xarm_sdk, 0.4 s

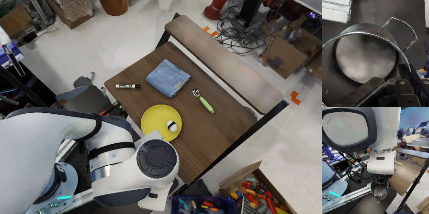R 280 -222 128, 0 0 -100, 99 -11 0, 4. Camera 245 -275 821, 27 33 -91, 77 -64 0
arm.set_servo_cartesian([279.6, -222.4, 127.7, -179.8, 0.2, 83.9])
arm.set_gripper_position(37)

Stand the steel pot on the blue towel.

arm.set_servo_cartesian([279.9, -220.2, 128.8, -180.0, -0.1, 83.7])
arm.set_gripper_position(0)
